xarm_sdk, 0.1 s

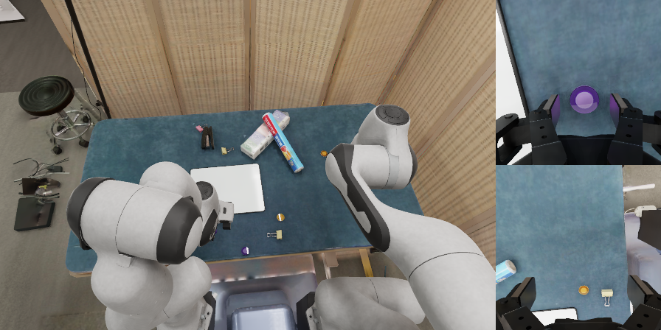R 339 -253 317, 4 0 -100, -100 -1 -4, 85. L 276 179 28, 0 0 -100, -100 1 0, 47. Camera -97 45 1128, 51 0 -86, 2 -100 1
right.set_servo_cartesian([339.0, -253.2, 317.2, -177.8, -0.1, -89.4])
right.set_gripper_position(850)
left.set_servo_cartesian([276.3, 179.0, 27.9, 179.7, -0.2, -90.7])
left.set_gripper_position(474)

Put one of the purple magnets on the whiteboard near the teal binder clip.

left.set_servo_cartesian([276.3, 179.1, 22.9, 179.8, -0.2, -90.7])
left.set_gripper_position(475)
